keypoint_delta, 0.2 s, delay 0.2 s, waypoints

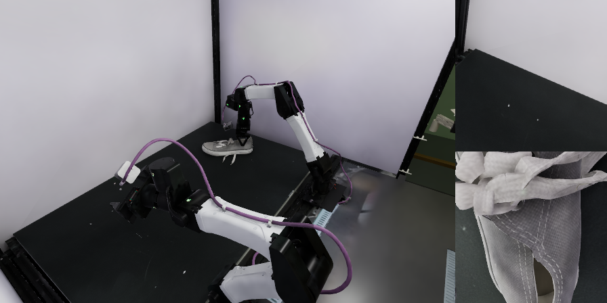R 73 674 1165, -1 100 -2, 7 2 100, 87. L -272 469 542, -86 23 46, 38 -32 87, 87. Camera 740, 0 54 84, 100 1 0

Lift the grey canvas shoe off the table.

R494530496511502504513498504 L500500500
